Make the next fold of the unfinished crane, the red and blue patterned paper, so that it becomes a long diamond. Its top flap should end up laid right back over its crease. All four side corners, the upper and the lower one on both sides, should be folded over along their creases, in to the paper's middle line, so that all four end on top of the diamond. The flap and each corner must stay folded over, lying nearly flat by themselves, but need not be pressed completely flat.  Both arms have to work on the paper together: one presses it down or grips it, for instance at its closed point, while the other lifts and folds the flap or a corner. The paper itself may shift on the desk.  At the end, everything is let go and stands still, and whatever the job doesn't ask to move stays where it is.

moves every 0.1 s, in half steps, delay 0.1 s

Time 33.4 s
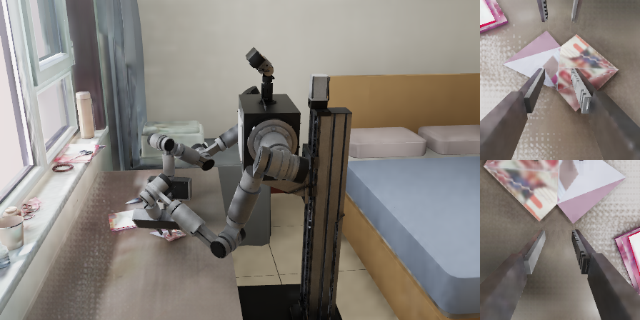C520 R428709644498600501401498510032e459664696 L425710626506575566599501489030e480679552 E500547

R500504500
R500504500
R498504498
hold
hold
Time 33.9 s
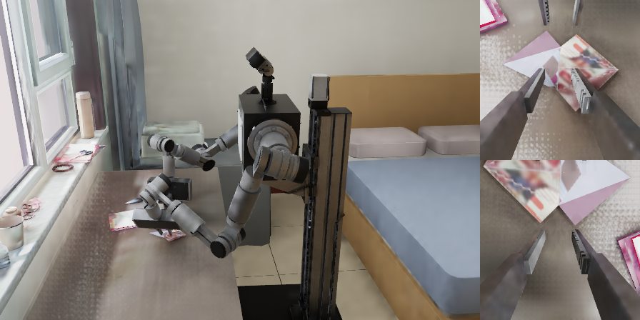C520 R428709644499600501401499510032e460665696 L425710626506575566599501489030e480679552 E500547

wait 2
R504506502500508500500
R508516506500514500500
R504514500500508500500
R500510492
R498506490
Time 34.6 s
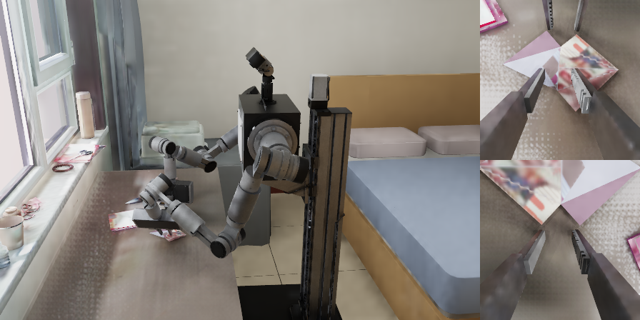C520 R429712644499600501401499515032e461666696 L425710626506575566599501489030e480679552 E500547

R498502492
R498502490
R498500490
R498498492482500503500e519524513
R498496492466500507500e534548541
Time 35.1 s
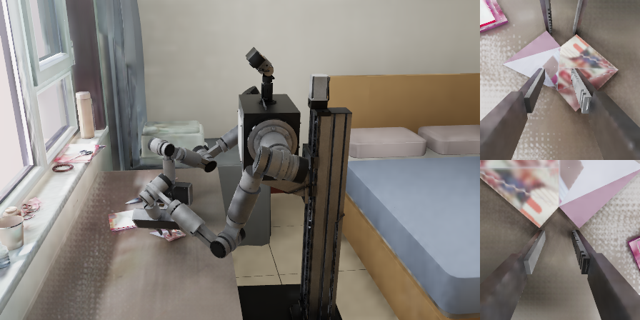C520 R428713643498600500401498516032e462667696 L425710626506575565599501490030e480679552 E500547

R500498496462500506500
R500498496462500506500
R500496496462502506500
R500496496462502504500
R498498496462500504500
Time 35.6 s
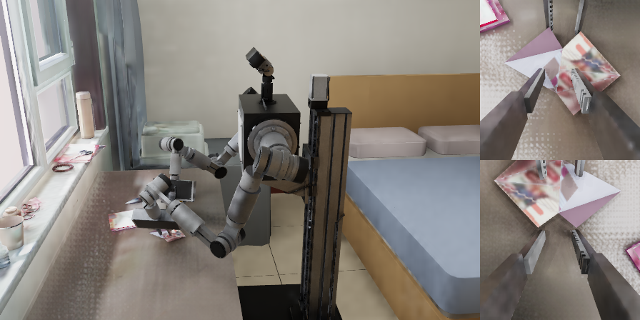C520 R428711640492593464401498516032e474679709 L425710626506575565599501490030e480679552 E500547

R500498496464500506500
R500496492468502505500
R499496488472500503500
R499496486486500501500
R499496486
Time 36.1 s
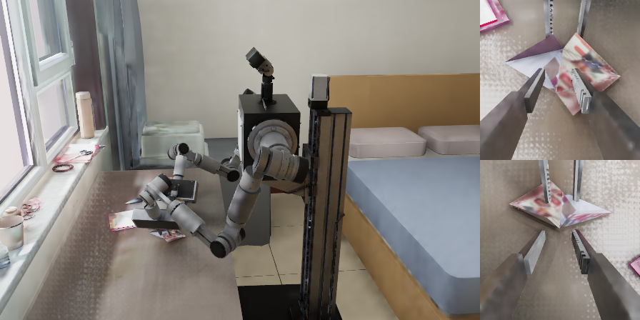C520 R428710637488578438401498517032e486686717 L425710626506575565599501490030e480679552 E500547

R497494482
R497492480
R497494480
R495496480
R495502482
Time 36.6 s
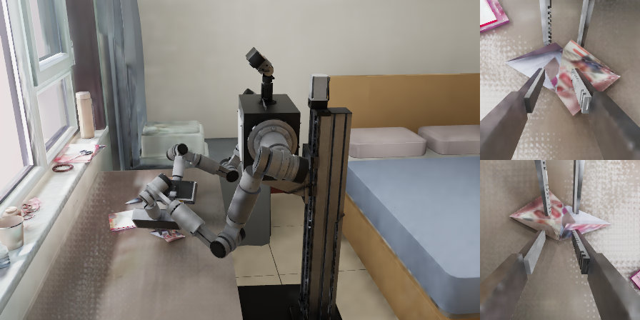C520 R427708632488578438401498516032e485685714 L425710626506575565599501490030e480679552 E500547

R497506484
R498510490
R500510496
R500510500
R500510500
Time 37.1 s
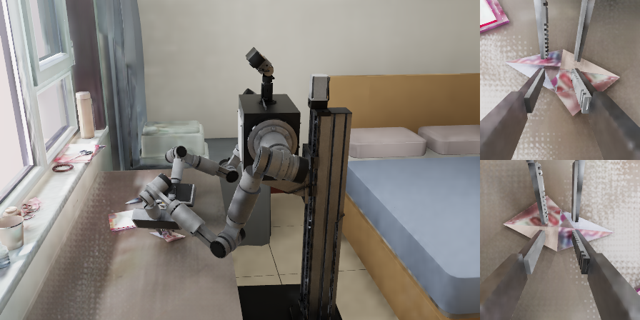C520 R426710630488577438401498517032e485685713 L425710626506575565599501490031e479679552 E500547

R500506500 L500488500496506500500
L498476500494510500500
L496474500494508502500
L494480490490504504500
L495484478484502503500
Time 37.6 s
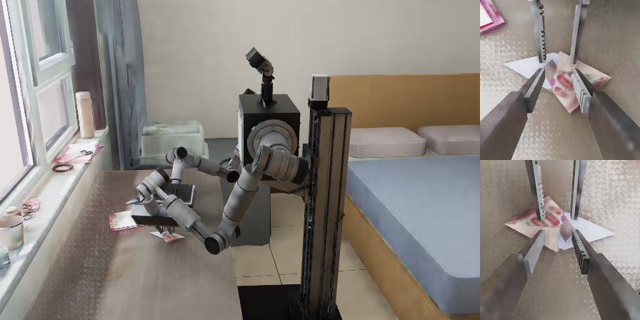C520 R426710629488577437402498517032e486685713 L426708625510579560599499484031e475676553 E500547

L495486476482500503500
L495490484488500504500
L495494484486500503500
L495494480480500503500
L493494482480500503500
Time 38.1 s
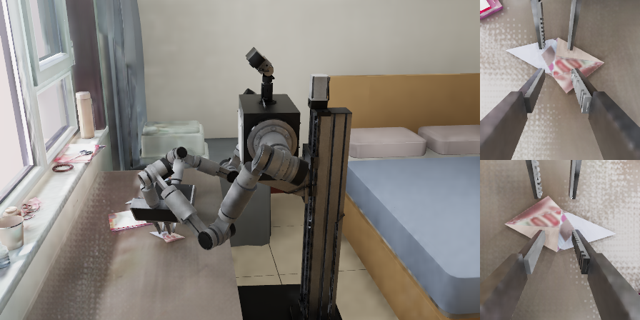C520 R426710629488577437402498517032e486685713 L425706620509588547599499484031e470673553 E500547

L495494486486500503500
L497496486484502503500
L495500486480500503500
L494498488482500505500
L496498490486502503500
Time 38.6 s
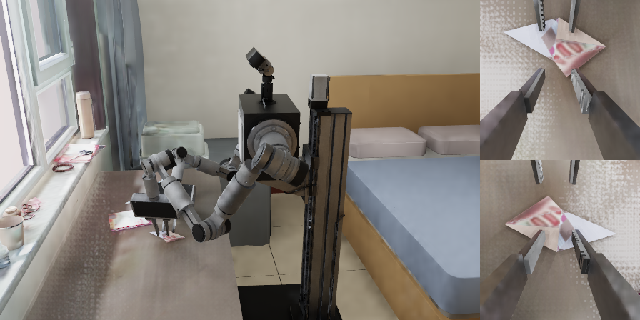C520 R426710629488577437402498517032e486685713 L424705615506595531599499484031e466668556 E500547

L496500490478500505500
L496500488470500507500
L496498494480502503500
L498500498482500503500
L500502498472500505500
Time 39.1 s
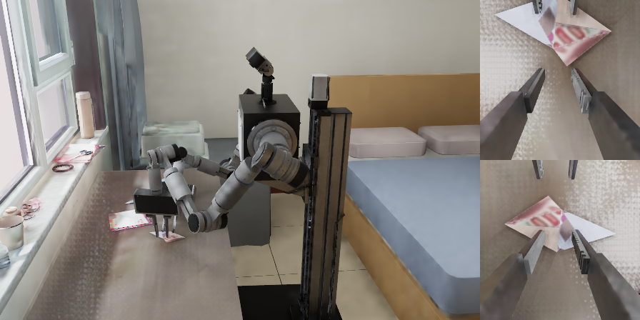C520 R426710629487577437402498517032e486685713 L424706612503600509599499484031e462663561 E500547

L498504500484502503500
L498504502
L500504500
L500504502
L498504502
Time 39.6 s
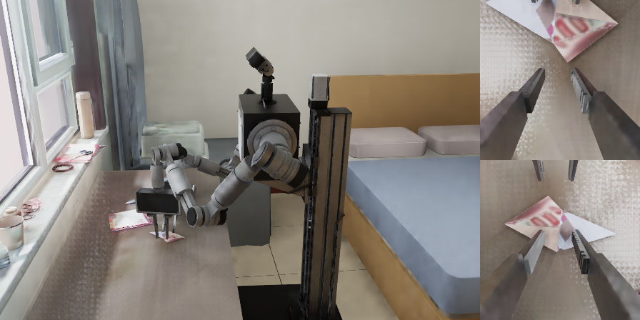C520 R426710629487577437402498517032e486685713 L424707612501600501599499484031e461661564 E500547

L498504502
L500504500
L500504500
L498504502
L498504502
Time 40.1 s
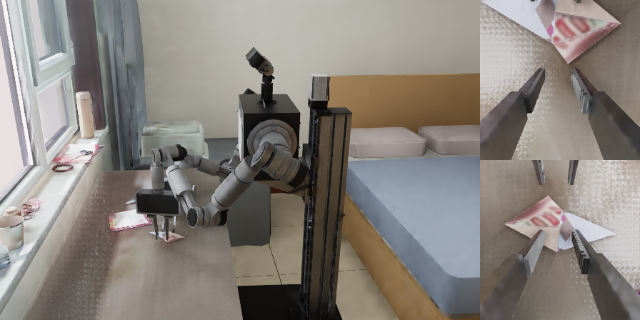C520 R426710629487577437402498517032e486685713 L424708612501600501599499484031e462661564 E500547

L498504500e508506508
L500504500e510506508
L500504502
L498504502
L498502500
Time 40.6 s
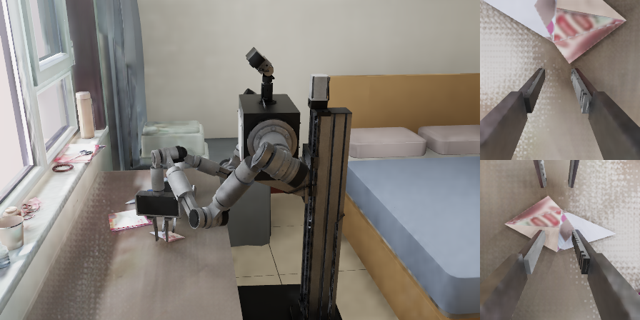C520 R426710629487577437402498517032e486685713 L423710612501600501599499484031e463662564 E500547

hold
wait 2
L490506500500512502500
L482514499500526500500
L488510500500516500500
L498506504
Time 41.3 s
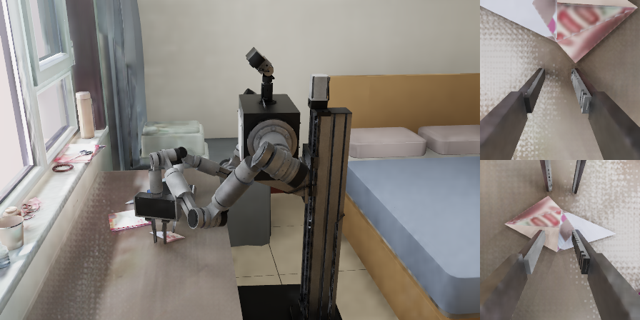C520 R426710629487577437402498517032e486685713 L422712612501600501596499473031e462662564 E500547

L502508506
L502504508
L504502510
L504502510
L502500510
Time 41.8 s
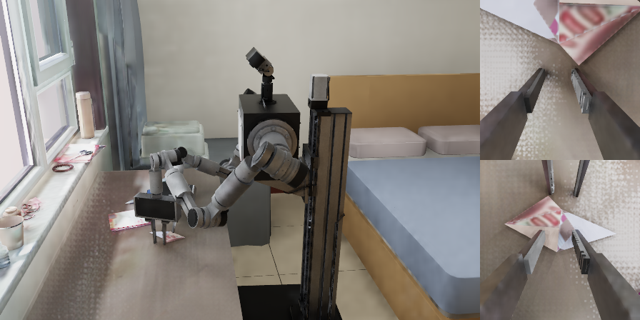C520 R426710629487577437402498517032e486685713 L421713613500600500596500473031e463663563 E500547

L502498510516500495500e510514492
L502496508534500489500e515528471
L502496506538498489500
L502496506538498489500
L504494508538498490500
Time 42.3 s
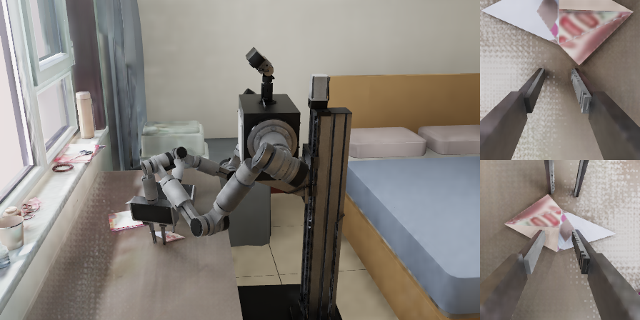C520 R426710629488577437401498517032e486685713 L421712613507597521596500472031e465667558 E500547

L504494508539498488500
L502494510539500488500
L504494512538498490500
L505494516532498489500
L505492518528498491500
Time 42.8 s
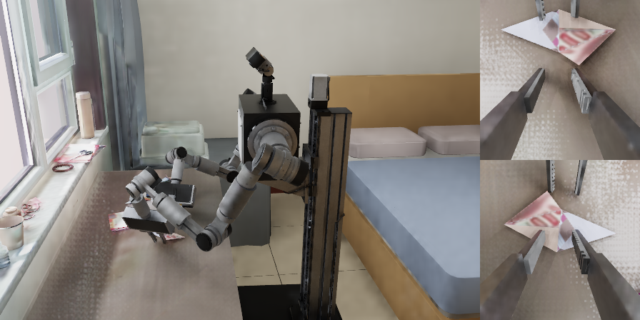C520 R426710629488577437401498516032e485685713 L422711614515583553596500473031e470672550 E500547

L505490520516498495500
L507492522
L507492524
L509496524
L511500523 B501501495
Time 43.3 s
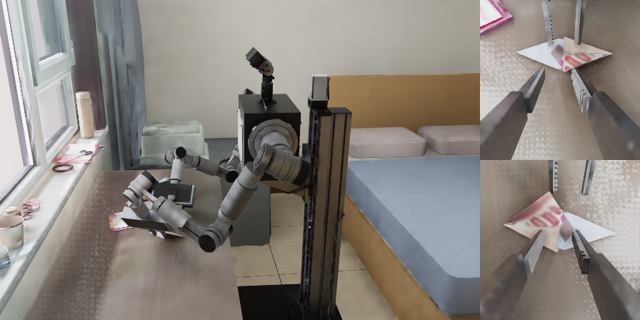C520 R426710629488577437401498516032e485685713 L422707620515576563597501475030e471673550 E500547

R502504500 L511502519 B501501495
L501498512
L502502510
L503506512
L502506508
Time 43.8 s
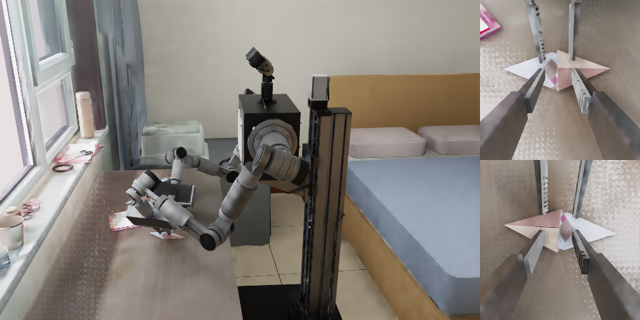C520 R426710629488577437401498517032e485685713 L425708625518576563596500473030e472673553 E500547

L500508504
L500510502
L500506502
L500506502
L500508500
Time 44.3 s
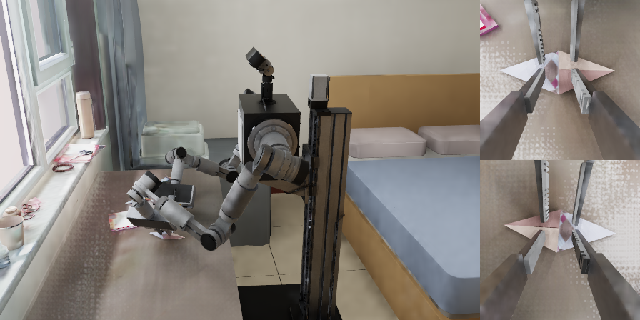C520 R426710629488577437401498517032e485685713 L425710625518576563596499473030e473674553 E500547

L500504500
hold
L498502500
R500488502 L498492498
R502478504 L498478498
R502480502 L498478498
R500488500 L500490498
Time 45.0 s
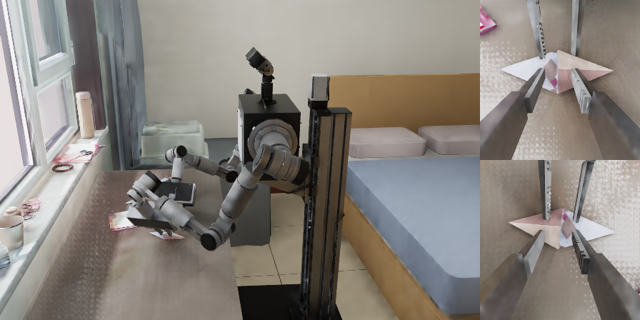C520 R427709630489578438401498516032e485685713 L425709625518576562596499473030e473674553 E500547

hold
hold
hold
R502488504500500500540 L500490494500500500540
R506478508500500500540 L501480488500500500540
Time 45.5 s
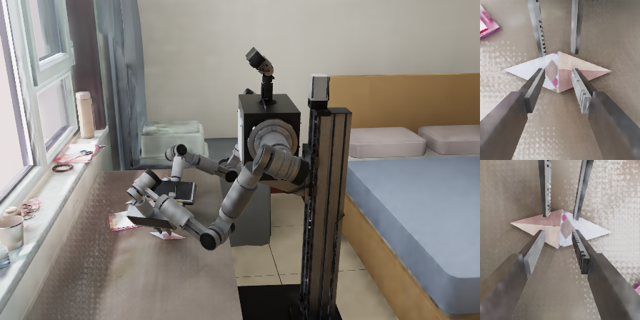C520 R427707630489578438401498516043e484685713 L425708624518576562596499473041e472673553 E500547

R508476510500500502540 L501476486500500500540
R508478510500500502536 L501476488500500500537
R508482510498500500523 L500480490500500500524
R509482512498500500510 L501482486500500500511
R509482514 L501482482
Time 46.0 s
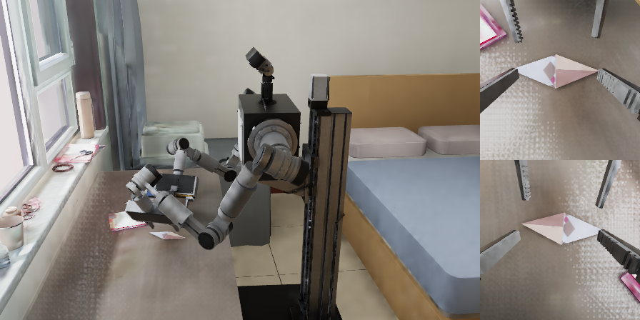C520 R429701633488577437401497516092e483685713 L426701621518576562596499473091e471672552 E500547

R511480515 L501480480
R511480515 L501480480
R511482517 L501482480
R511482517 L501482480
R509484512 L501484484
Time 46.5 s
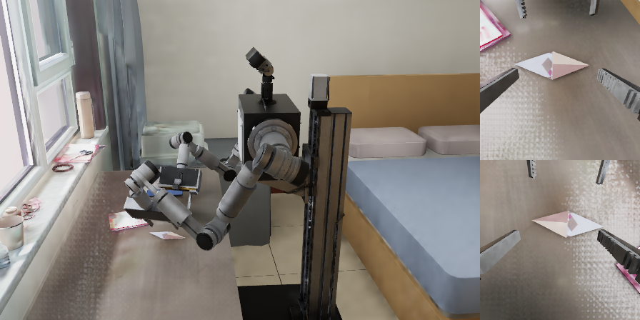C520 R432696637488577437401498516092e483685714 L426697616518576562596499473091e470672551 E500547

R504492506 L500492492
hold
hold
hold
hold
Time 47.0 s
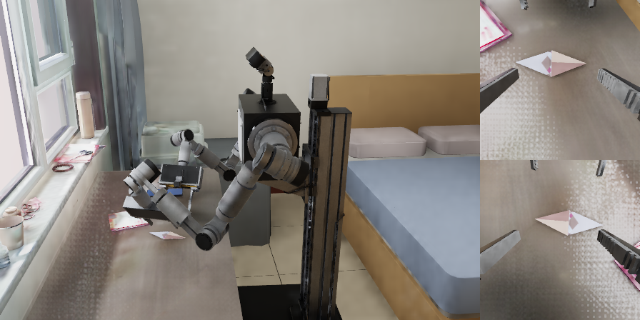C520 R433695638488577437401498516092e482684715 L426695614518576562596499473091e469671550 E500547

hold
hold
hold
hold
hold
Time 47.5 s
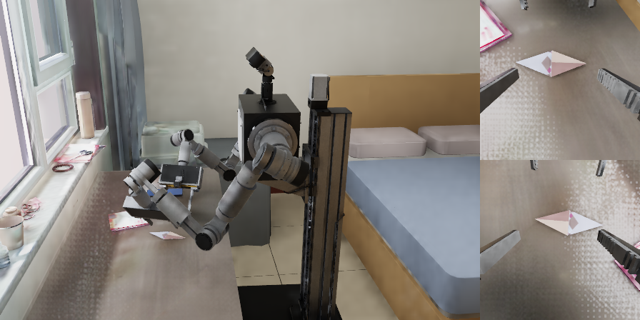C520 R433695638488577437401498516092e482684715 L426695614518576562596499473091e469671550 E500547

hold
hold
hold
hold
hold
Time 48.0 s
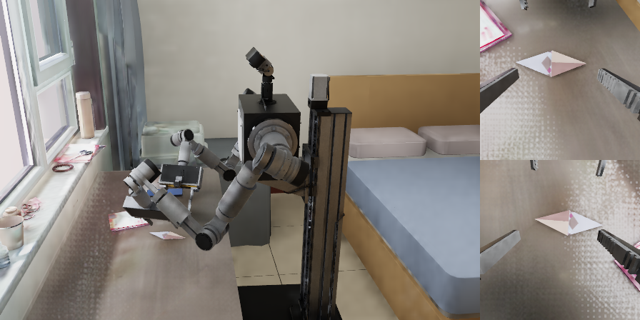C520 R433695638488577437401498516092e482684715 L426695614518576562596499473091e469671550 E500547

done
